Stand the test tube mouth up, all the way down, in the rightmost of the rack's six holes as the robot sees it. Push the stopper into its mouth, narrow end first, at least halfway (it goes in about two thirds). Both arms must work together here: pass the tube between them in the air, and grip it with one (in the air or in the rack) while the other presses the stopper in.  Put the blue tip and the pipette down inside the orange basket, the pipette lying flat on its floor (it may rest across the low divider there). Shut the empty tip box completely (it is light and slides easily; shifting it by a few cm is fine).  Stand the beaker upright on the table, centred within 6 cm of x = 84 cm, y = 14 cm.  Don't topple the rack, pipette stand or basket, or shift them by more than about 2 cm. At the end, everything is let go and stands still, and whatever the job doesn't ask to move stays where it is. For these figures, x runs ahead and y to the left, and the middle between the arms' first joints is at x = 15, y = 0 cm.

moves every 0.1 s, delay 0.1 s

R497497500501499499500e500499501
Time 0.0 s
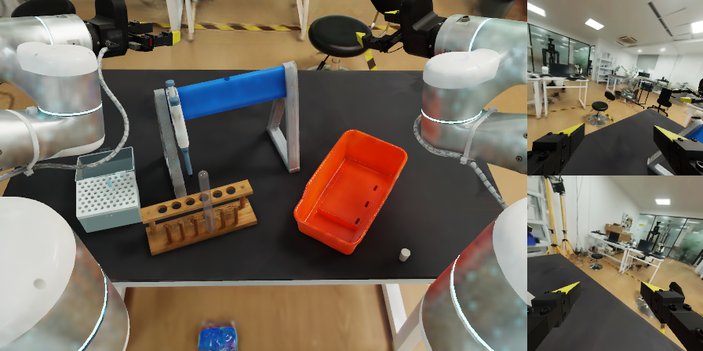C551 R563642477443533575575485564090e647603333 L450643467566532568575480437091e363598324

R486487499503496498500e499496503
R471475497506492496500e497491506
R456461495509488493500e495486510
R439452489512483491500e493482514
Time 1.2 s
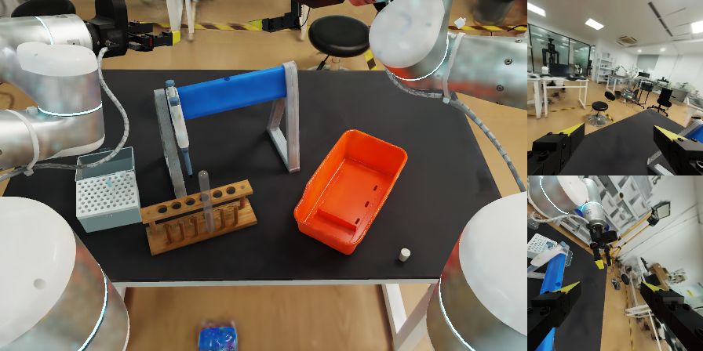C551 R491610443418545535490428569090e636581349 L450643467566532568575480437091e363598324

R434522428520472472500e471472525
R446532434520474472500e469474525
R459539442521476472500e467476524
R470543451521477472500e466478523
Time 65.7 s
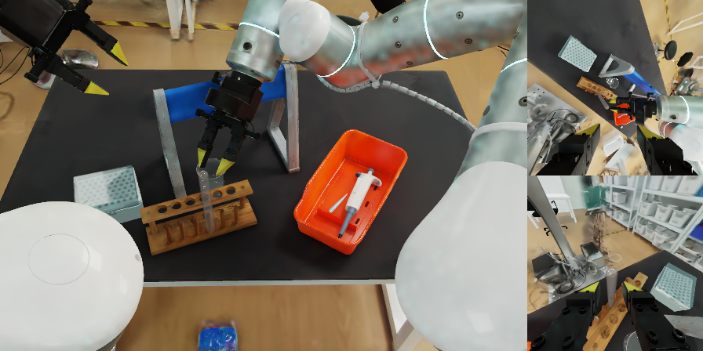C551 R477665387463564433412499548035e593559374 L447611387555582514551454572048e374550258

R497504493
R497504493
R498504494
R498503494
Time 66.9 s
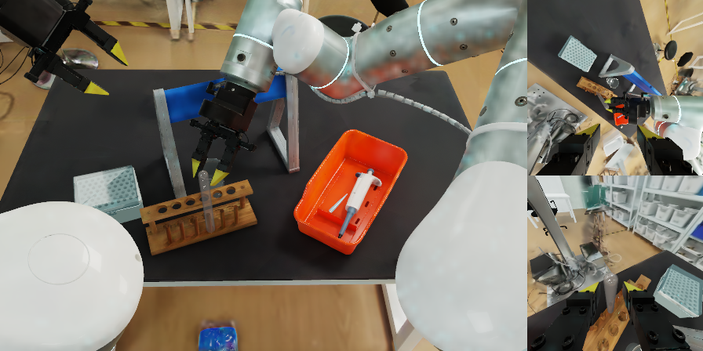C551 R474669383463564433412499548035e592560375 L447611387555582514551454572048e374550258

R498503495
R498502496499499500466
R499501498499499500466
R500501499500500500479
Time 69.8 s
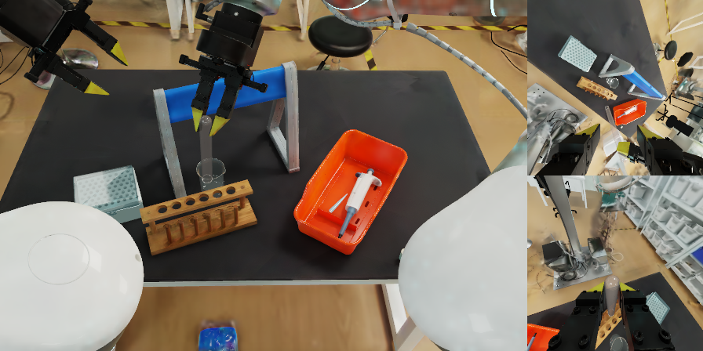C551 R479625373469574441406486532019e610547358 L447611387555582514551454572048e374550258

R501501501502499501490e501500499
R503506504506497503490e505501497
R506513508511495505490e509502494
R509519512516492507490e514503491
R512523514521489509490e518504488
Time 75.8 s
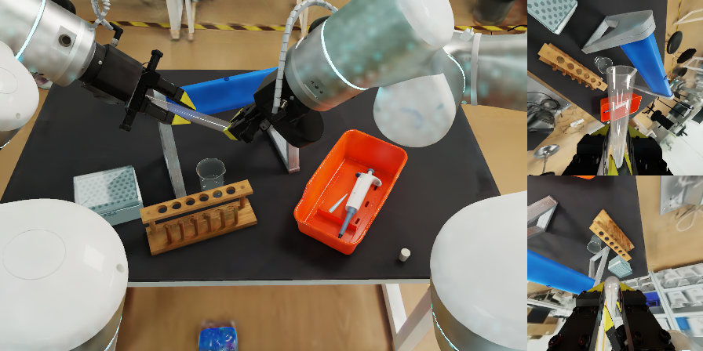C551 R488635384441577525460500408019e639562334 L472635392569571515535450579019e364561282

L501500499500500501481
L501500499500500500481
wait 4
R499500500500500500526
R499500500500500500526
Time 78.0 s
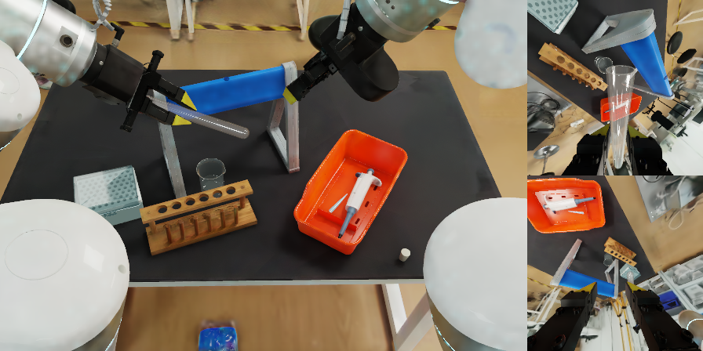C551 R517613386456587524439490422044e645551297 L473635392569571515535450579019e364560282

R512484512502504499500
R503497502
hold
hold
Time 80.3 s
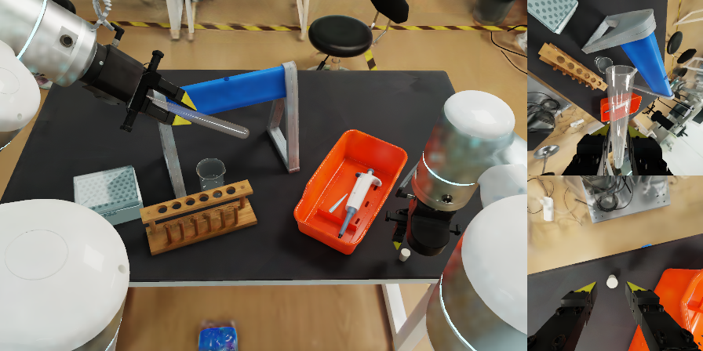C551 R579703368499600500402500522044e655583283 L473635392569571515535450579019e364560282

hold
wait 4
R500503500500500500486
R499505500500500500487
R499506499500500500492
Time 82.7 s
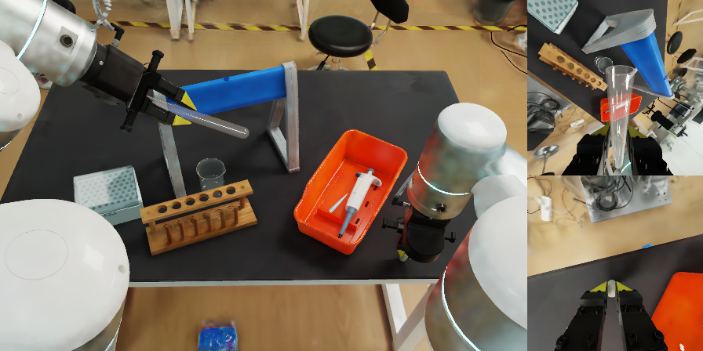C551 R579709367500600499403500523013e656587285 L473635392569571515535450579019e364560282

R500500500501500500489
hold
hold
hold
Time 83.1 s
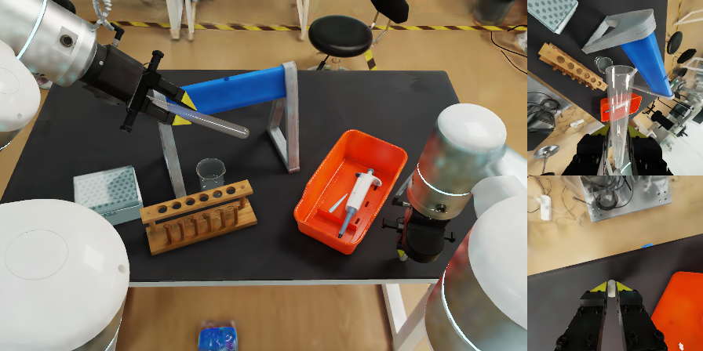C551 R579709368500600500403500523013e656586285 L473635392569571515535450579019e364560282

hold
R499481500
R497463501
R488451507
R479451510
R471451512
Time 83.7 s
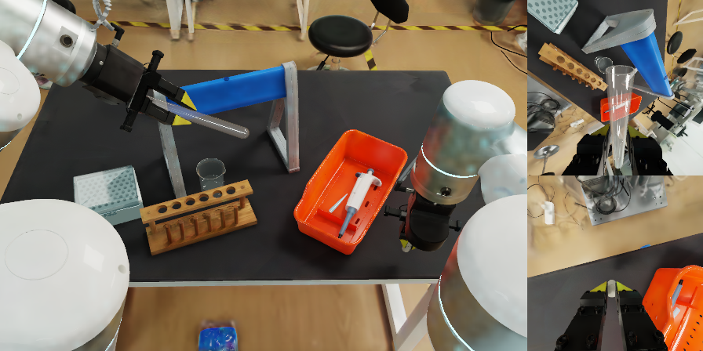C551 R576696368500600499403500524013e654578284 L473635392569571515535450579019e364560282

R467451513
R466450514
R466450514502497500490
R467451514
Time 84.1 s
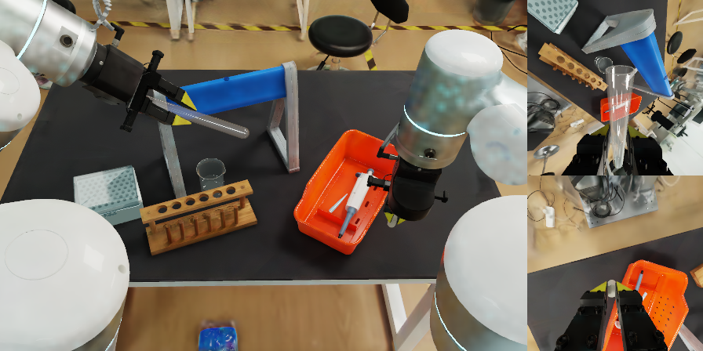C551 R565678371499600498403500524013e652568292 L473635392569571515535450579019e364560282

R467451514
R467451514
R467451515
R467451514
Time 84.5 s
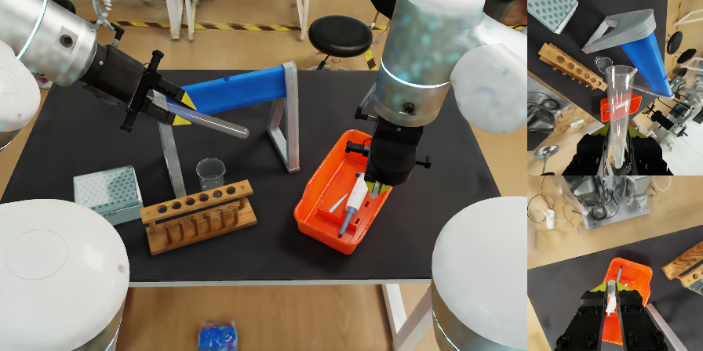C551 R552660375499600498403499524013e648559300 L473635392569571515535450579019e364560282

R468451515
R480469512
R492487508
R498498502
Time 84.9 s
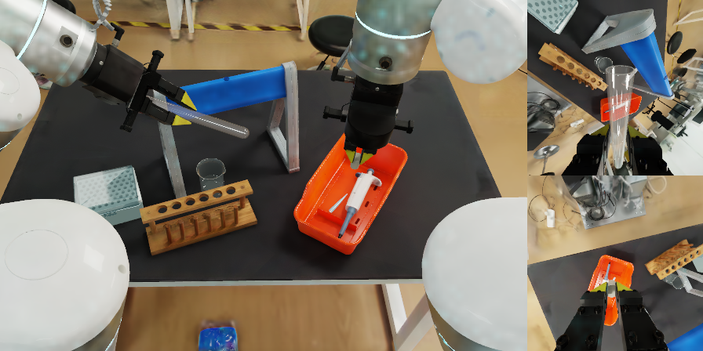C551 R543646378499600500403499522013e643551307 L473635392569571515535450579019e364560282

hold
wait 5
L499501501501500501490e500499501
L499504503503501503490e500499503
L498509505506503506490e500500507
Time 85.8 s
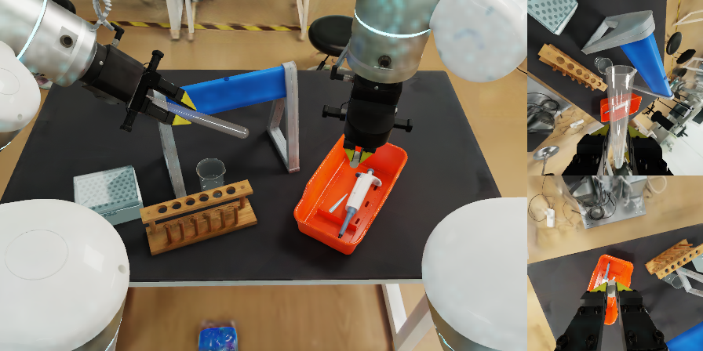C551 R543645379499600500402499522013e643551308 L472636392568572515535449579019e364560283

L498513508509505509490e500500511
L497516511512506511490e500500514
L497517513515508512490e500500517
L497518514517510514490e500500519
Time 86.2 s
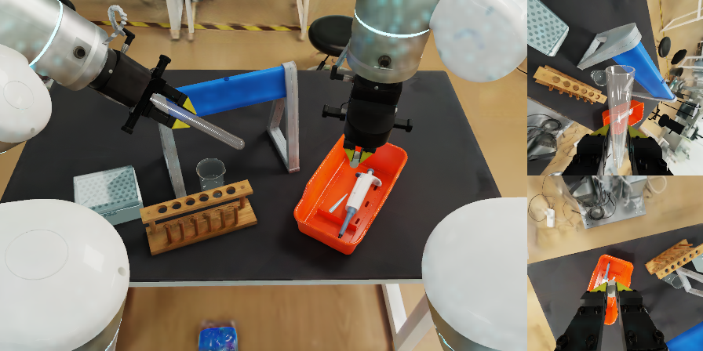C551 R543645379499600500402499522013e643551308 L471641396559578522548444567019e364560287

L498518515518511515490e501500522
L501517516520513516490e501500524
L503516516522515516490e502501525
L506514514523516516490e502501526
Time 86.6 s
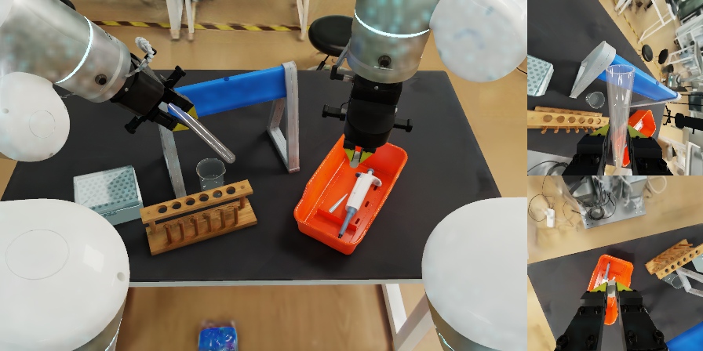C551 R543645379499600500402499522013e643551308 L470647402546581537571442540019e364560294

L509513511522517515490e503501526
L513512509523520515490e504501527
L514512506523521515490e504502527
L516512501521521514490e505502526
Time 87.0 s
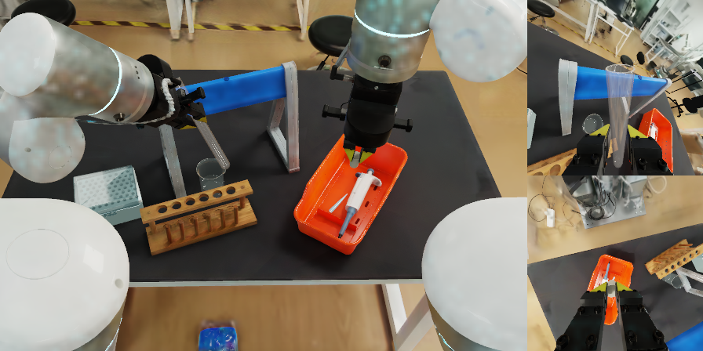C551 R543645379499600500402499522013e643551308 L474652406540575553588453499019e365561304

L517511498520521512490e505502525
L518511495520521511490e506502524
L517513491518520511490e506502523
L516512490516519509490e506502521
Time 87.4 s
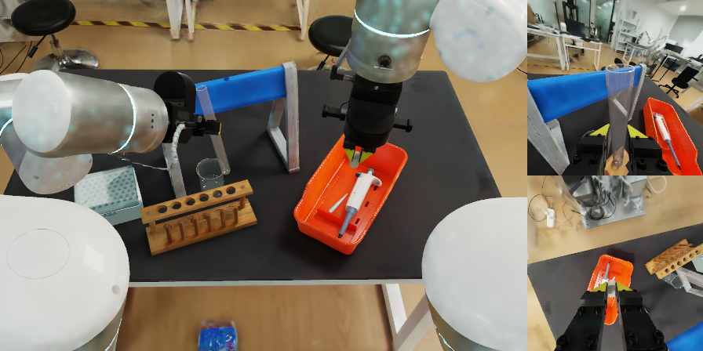C551 R543645379499600500403499522013e643551308 L481656404545565561589475460019e367562313

L514510489514518508490e506502519
L510511490511516507490e505501516
L508510491509513505490e504501513
L505510493506509504490e503501510
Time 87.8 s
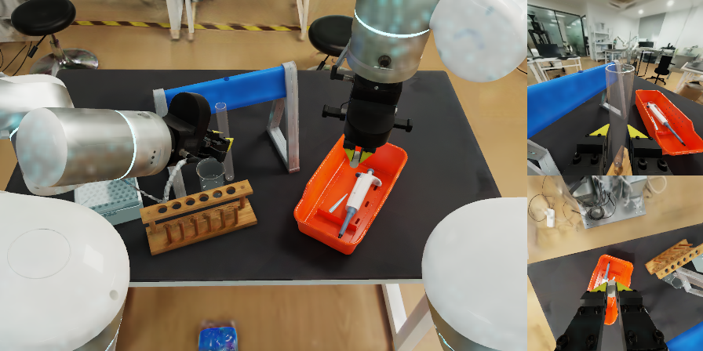C551 R543645379499600500403499522013e643551308 L487659399554558561577495437019e369562319

L503505496503505503490e502500505
L502502499e501500502
hold
hold
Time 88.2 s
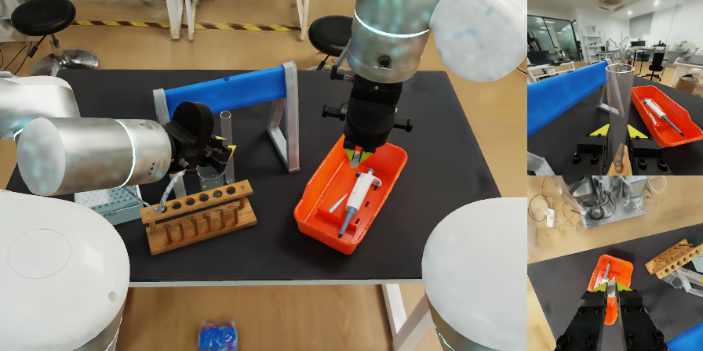C551 R543645379499600500403499522013e643551308 L488661398556558560573500432019e369563321

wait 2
L499504498
L499507496
L499509497
L499509499
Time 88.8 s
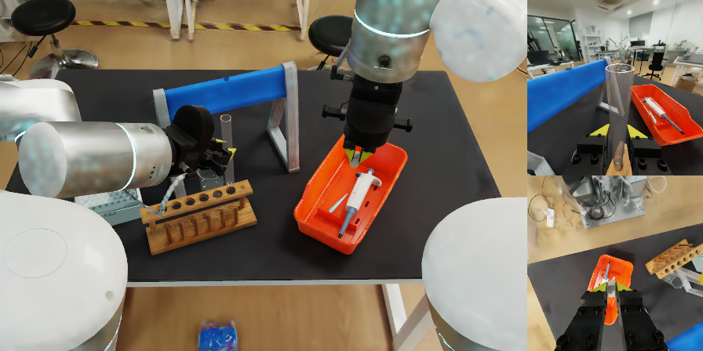C551 R543645379499600500403499522013e643551308 L488663397556558560573500431019e368565321

L499509500
L499509500
L500509500
L500510500
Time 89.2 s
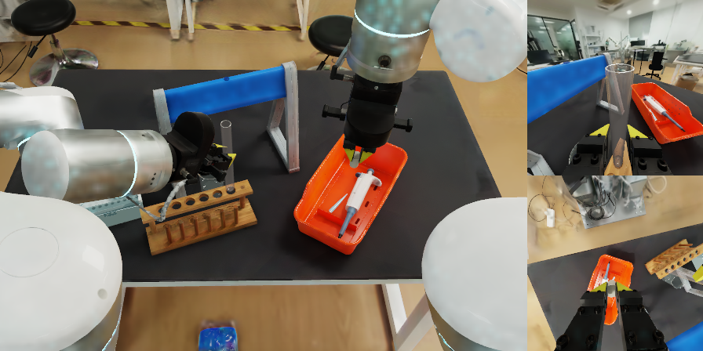C551 R543645379499600500403499522013e643551308 L488666397556558560573500431019e367569321

L500512501
L499514501
L499515500
L499514500
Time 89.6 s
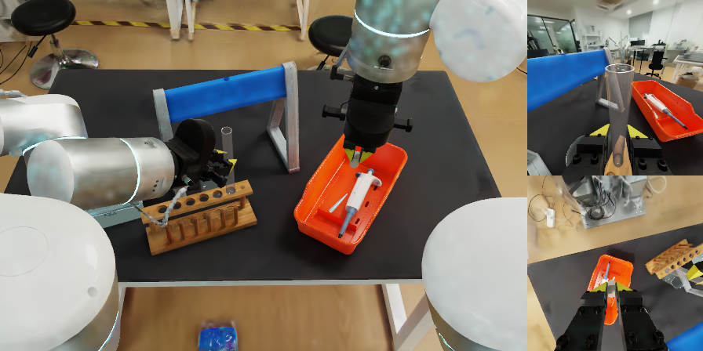C551 R543645379499600500403499522013e643551308 L488670397556558560573501431019e366574322

L500512500
L500510501
L499508500
L499508500
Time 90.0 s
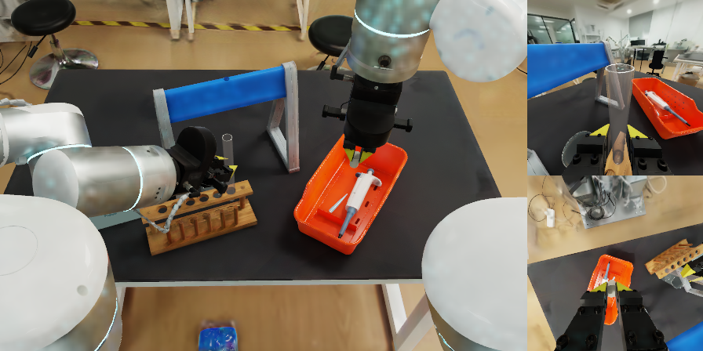C551 R543645379499600500403499522013e643551308 L488675397556558560573500431019e365579322

L499508500
L500507501
L500507501
L500506500
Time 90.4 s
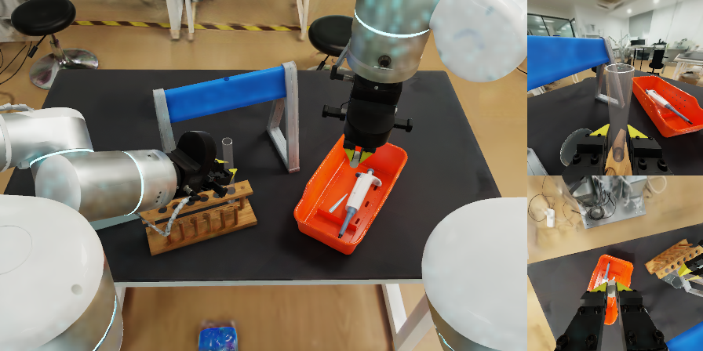C551 R543645379499600500403499522013e643551308 L488677397556558560573500431019e364581323

L499506500
L499506500
L499505500
L500505500
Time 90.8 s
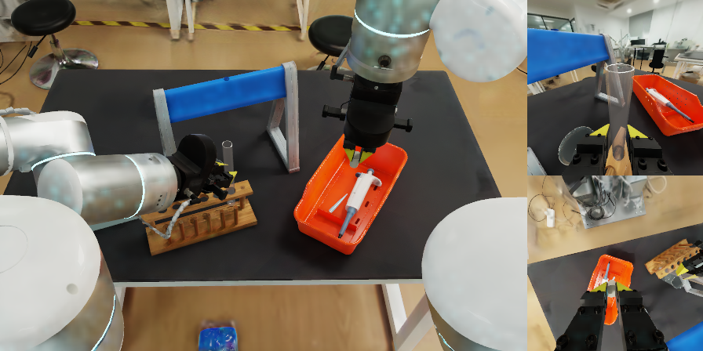C551 R543645379499600500403499522013e643551308 L487679397556558560573500431019e364583323

L500505501
L500505500
L500505500
L500505500
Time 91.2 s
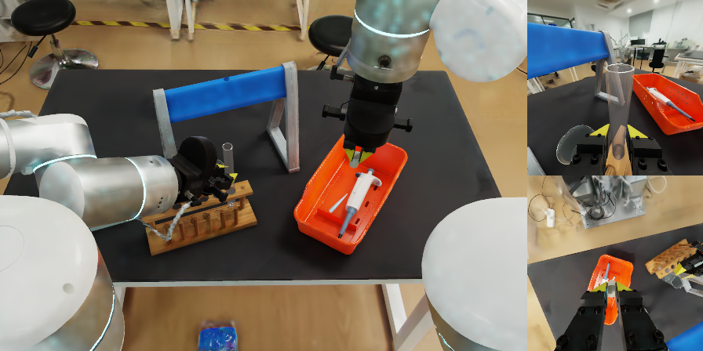C551 R543645379499600500403499522013e643551308 L488681397556558560573500431019e364585323

L499505501
L499505501
L500505500
L500503500
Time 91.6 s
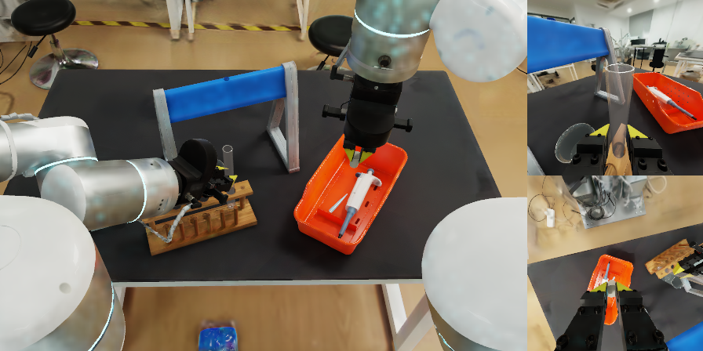C551 R543645379499600500403499522013e643551308 L487683397556558560573500431019e364586323

hold
hold
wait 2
R495498505500501499490e495494509
R478494518501504499490e482482530
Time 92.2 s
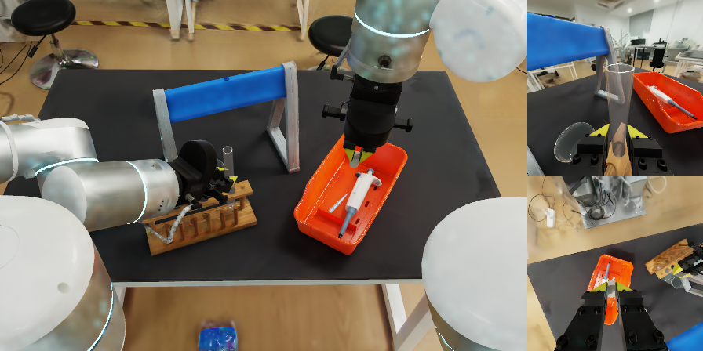C551 R542645379500600500403500523013e642550310 L487683397556558560573500432019e364587323

R453491532503506499490e464470556
R429494538503507499490e444465577
R410504534502507499490e428469589
R401516526499508500490e418480589
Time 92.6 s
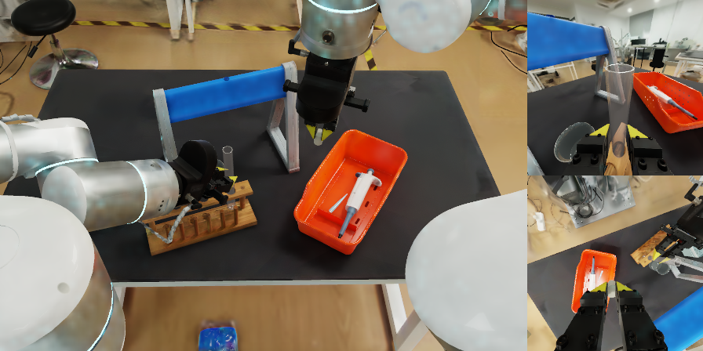C551 R523642391500600504407499536013e627540329 L487683397556558560573500432019e364587323

R404527513497507501490e418494580
R421531505496506501490e431504562
R448524499497503501490e454507540
R476511499e480505518
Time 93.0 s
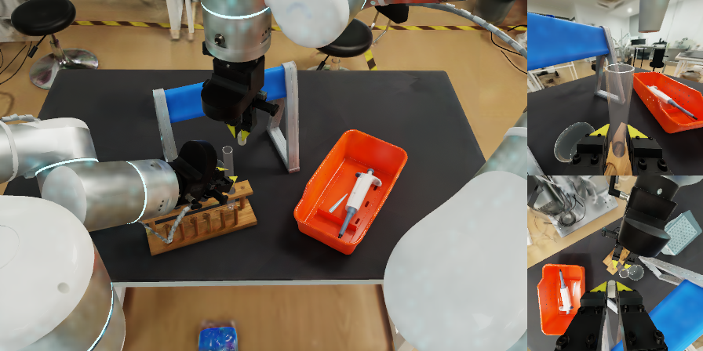C551 R490651396499600501412499547013e600536355 L487683397556558560573500432019e364587323

R493502500
hold
hold
hold
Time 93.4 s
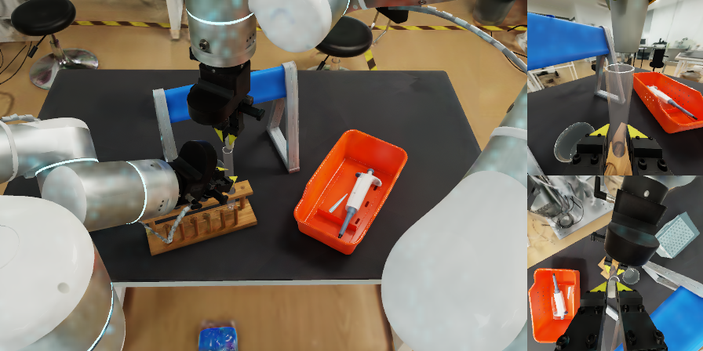C551 R486653396499600500412499547013e596537359 L487683397556558560573500432019e364587323

hold
R499500500
R497501500
R496501501
R497502501
R499503500e502508506
R500504500e503509506
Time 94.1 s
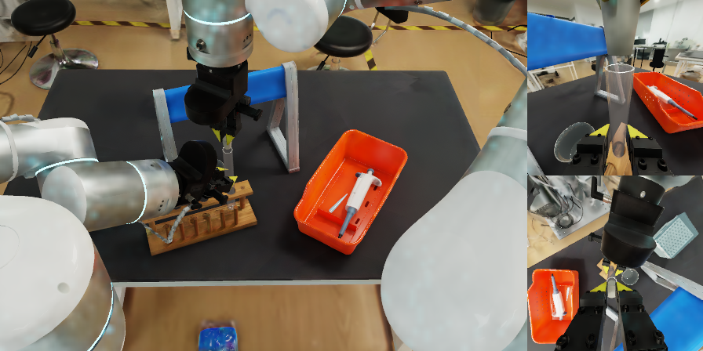C551 R485653396499600500412499547013e595537360 L487683397556558560573500432019e364587323

R499503499
hold
hold
hold
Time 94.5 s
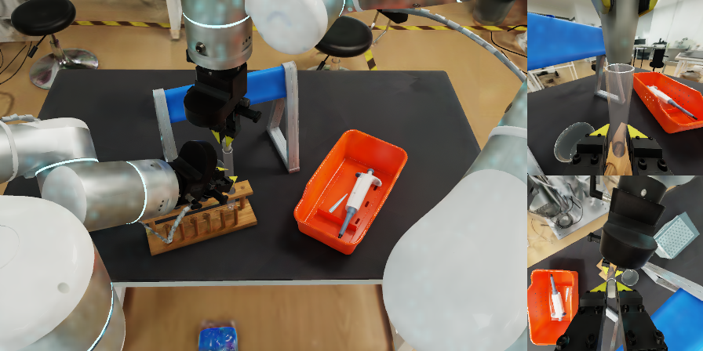C551 R485654396499600500412499547013e596539361 L487683397556558560573500432019e364587323

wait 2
R501501500
R501502500
R501502500
R500502500
R499502500
R499502500
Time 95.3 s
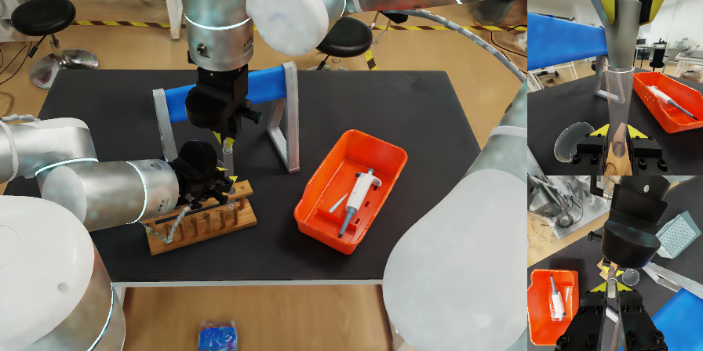C551 R485655396499600500412499547013e596539361 L487683397556558560573500432019e364587323

R500502500
R500503501
R500503501
R500504500
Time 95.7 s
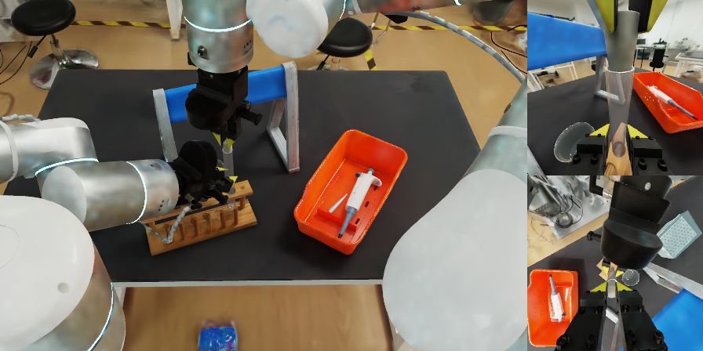C551 R485656396499600500412499547013e596540361 L487683397556558560573500432019e364587323

R500504500
R500505500
R500505500
R500505500
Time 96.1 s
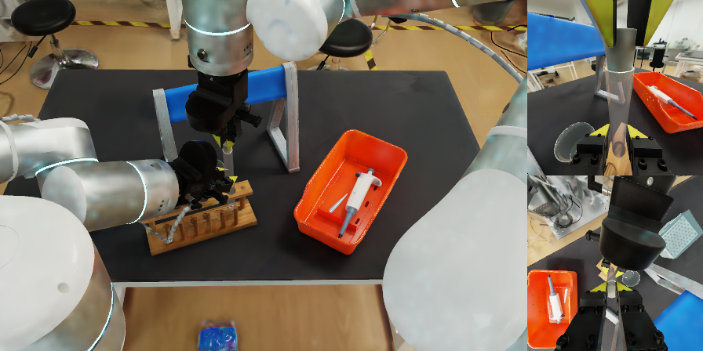C551 R485657396499600500412499547013e595540362 L487683397556558560573500432019e364587323

R500505500e501505504
R500505500e501505504
R500505500
R500505500
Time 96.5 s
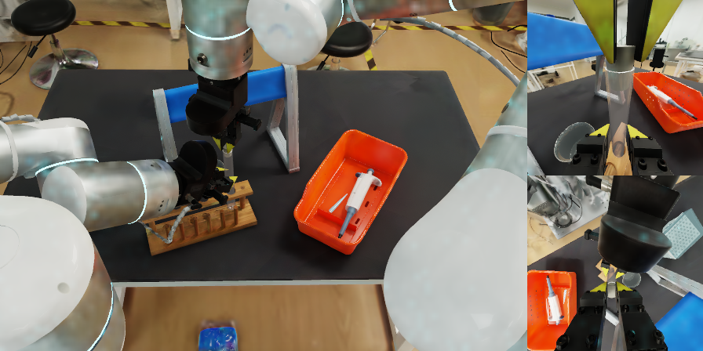C551 R485659396499600500412499547013e595542363 L487683397556558560573500432019e364587323

R500503500
hold
hold
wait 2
R501500501500500500533 L500500500500500500529
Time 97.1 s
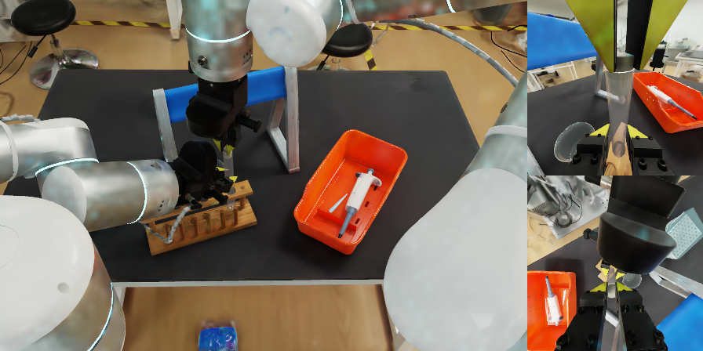C551 R485660396499600500412499547013e595542363 L487683397556558560573500432019e364587323

R500500501500500500533 L500500500500500500529
R500500500500500500525 L500500500500500500524
R500500500500500500507 L500500500500500500506
hold
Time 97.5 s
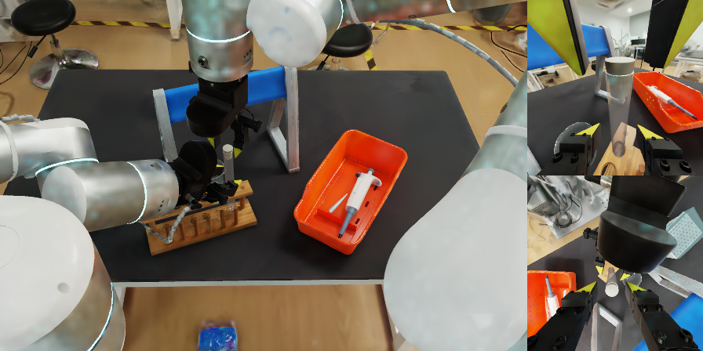C551 R485660396499600500412499547043e595542363 L487683397556558560573500432047e364586323

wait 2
R501481501 L491488491
R502461502 L482477482
R508449514 L476469481
R516448524 L475466485
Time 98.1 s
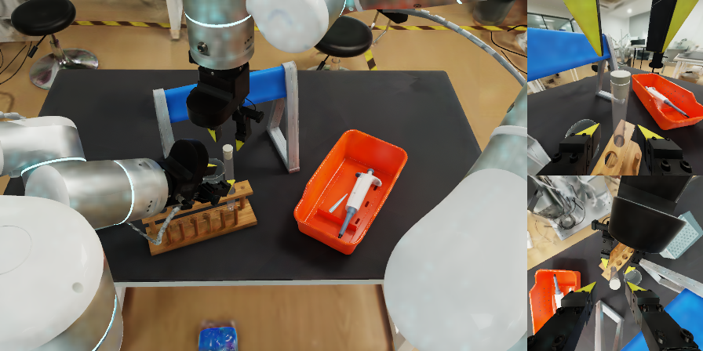C551 R487652396500600498411501546043e598540360 L483678393556558559573500431047e364578319

R524450531 L474464490
R526450533 L473464492
R516468523 L483479496
R505485512 L493495499
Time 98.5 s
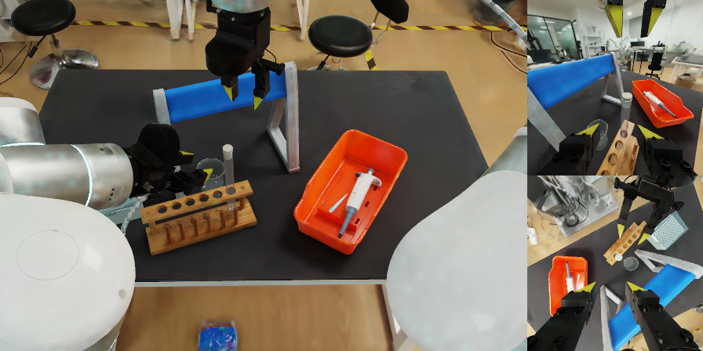C551 R495635405499600499411500546043e604536353 L473664389556558559573500431047e369557313

R501498501
hold
hold
hold
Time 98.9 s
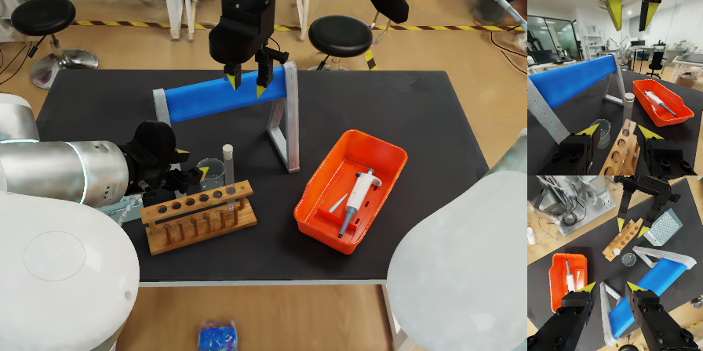C551 R495633407499600500412499547043e605536352 L473663389556558560573500431047e370554313

hold
hold
hold
hold
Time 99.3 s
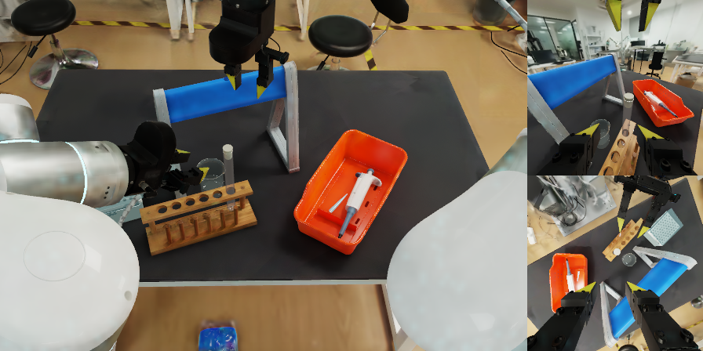C551 R496633407499600500412499547043e605536352 L473663389556558560573500431047e370554313

hold
hold
hold
hold
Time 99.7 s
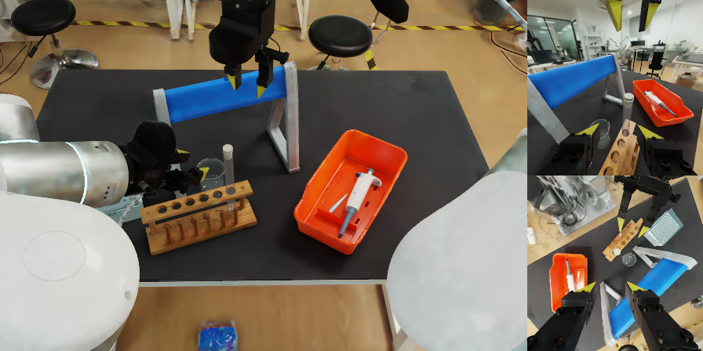C551 R496633407499600500412499547043e605536352 L473663389556558560573500431047e370554313

hold
hold
hold
hold
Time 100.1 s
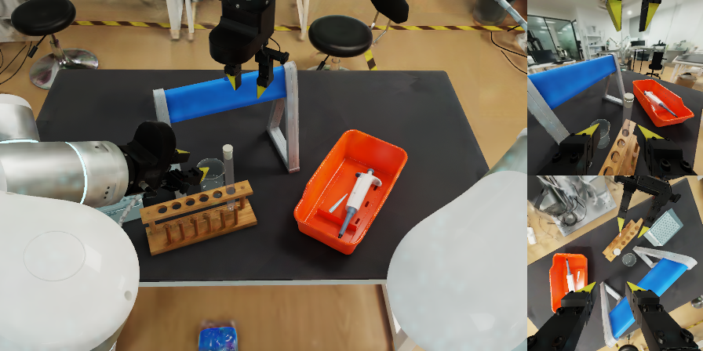C551 R496633407499600500412499547043e605536352 L473663389556558560573500431047e370554313

done
